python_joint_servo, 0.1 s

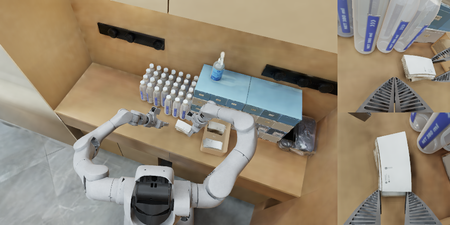R joints 53 -40 -133 -90 80 -43 18, 532 -197 23, 10 16 -98, 85 -52 0, 56. L joints 5 41 58 -93 -90 51 13, 569 -24 51, 32 -58 -75, -51 -77 38, 0. Camera -166 -39 1351, 54 1 -84, 6 -100 3
right.servo_j([0.923, -0.702, -2.325, -1.572, 1.405, -0.744, 0.307])
right.gripper.move(0.056)
left.servo_j([0.086, 0.721, 1.005, -1.628, -1.579, 0.882, 0.231])
left.gripper.move(0.000)

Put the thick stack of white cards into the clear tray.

right.servo_j([0.951, -0.810, -2.346, -1.647, 1.360, -0.662, 0.308])
right.gripper.move(0.048)
